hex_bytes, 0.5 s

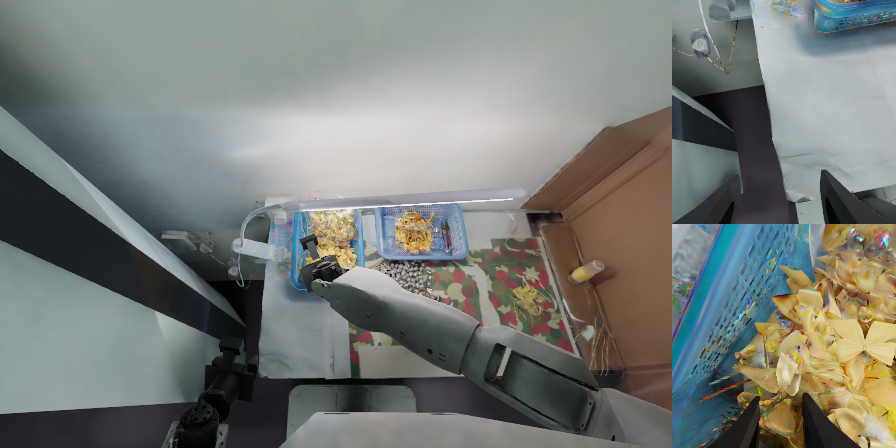R -55 910 312, -19 89 41, 91 0 41, 25. L -213 827 71, 11 77 63, 99 0 -17, 49. Base. Head 0 63. Camera 980, 0 89 45, 100 0 0

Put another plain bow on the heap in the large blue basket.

8C779169981F89A7E5AD3800800800800800800736800800800800800
